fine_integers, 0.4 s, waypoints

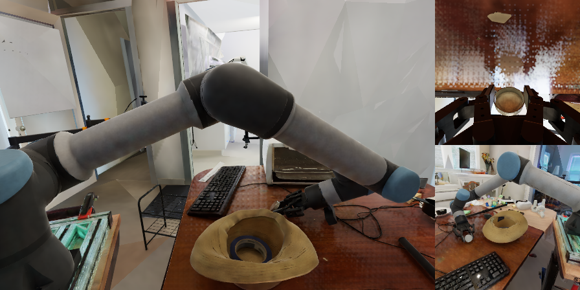R 621 219 24, -72 50 -48, -57 -82 0, 41. Camera 269 -379 455, 23 93 -28, 97 -25 -5
62097,21895,2359,-23552,7414,13901,4062

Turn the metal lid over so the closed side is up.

62096,21914,2153,-23564,7436,13864,744
